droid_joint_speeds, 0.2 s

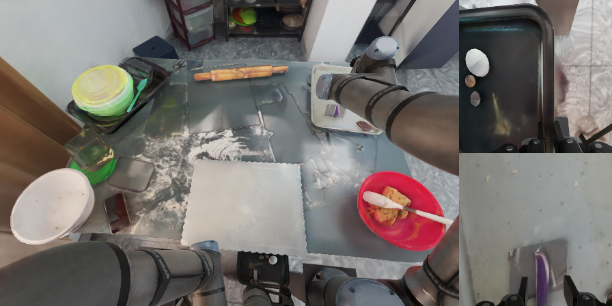R joints -87 -123 -91 -43 84 20, 725 -404 80, 24 -10 -97, -31 -95 2, 39. L joints -164 -104 -152 -12 100 16, 0 -45 -46, 17 0 -98, -98 0 -17, 12. Camera 70 4 773, 47 9 -88, 9 -99 -5

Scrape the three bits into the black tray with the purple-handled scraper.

[0.00, 0.00, 0.00, 0.00, 0.00, 0.00, 0.55, 0.00, 0.00, 0.00, 0.00, 0.00, 0.00, 1.00]
